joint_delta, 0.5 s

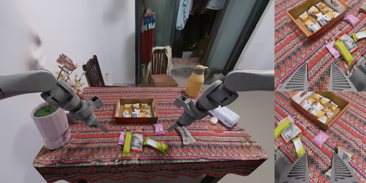R joints 59 -73 -126 -124 97 -49 -12, 471 -196 133, 28 26 -93, 67 -75 -1, 78. L joints -27 80 86 -125 -94 63 12, 466 225 130, 27 -23 -94, -65 -76 0, 70. Base. Camera 49 23 677, 82 -1 -57, -1 -100 0

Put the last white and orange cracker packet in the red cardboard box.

R500500500500498498500501 L500500500500500500500501 B500500500
